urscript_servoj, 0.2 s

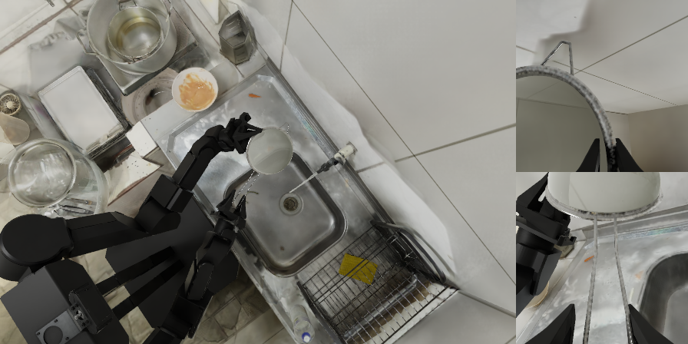R joints -8 -1 29 -107 -26 -14 34, 451 30 304, 84 52 -19, 39 -80 -45, 37. L joints 34 13 29 69 111 18 -57, 614 142 381, 69 -48 54, -2 73 68, 10. Camera 489 -26 1287, 6 8 -99, 81 -58 0
servoj([-0.1425, -0.0224, 0.5030, -1.8709, -0.4589, -0.2521, 0.5876]) # right
rq_move(161) # right
servoj([0.5966, 0.2205, 0.5018, 1.1981, 1.9304, 0.3112, -1.0035]) # left
rq_move(228) # left

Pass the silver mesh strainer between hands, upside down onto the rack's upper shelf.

servoj([-0.1510, -0.0127, 0.5027, -1.8700, -0.4610, -0.2553, 0.5882]) # right
rq_move(255) # right
servoj([0.5966, 0.2202, 0.5032, 1.2026, 1.9298, 0.3202, -1.0028]) # left
rq_move(255) # left
